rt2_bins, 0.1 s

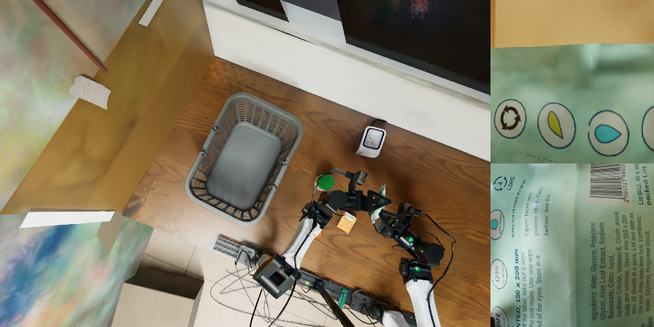R 326 -14 328, 35 94 -1, -3 0 -100, 67. L 364 -16 326, 34 -94 -2, 2 -2 100, 89. Camera 180 396 1390, 13 5 -99, 37 -93 0

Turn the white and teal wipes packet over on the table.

0 129 127 127 127 128 127 105 127 133 128 128 128 128 20
